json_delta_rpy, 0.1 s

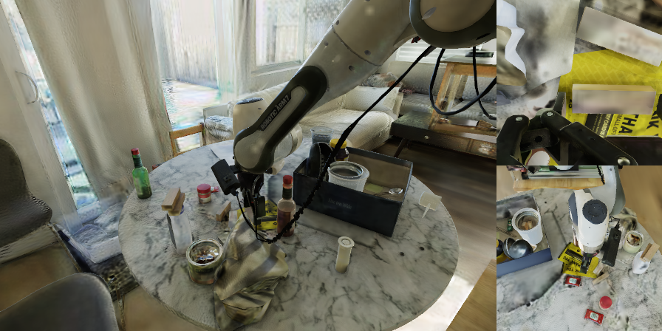R 638 112 16, 0 0 -100, 94 -33 0, 88. Camera 111 525 526, 71 -54 -46, -62 -79 -2

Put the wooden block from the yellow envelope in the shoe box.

{"arm": {"position": {"x": -0.1, "y": -0.5, "z": -2.0}}}
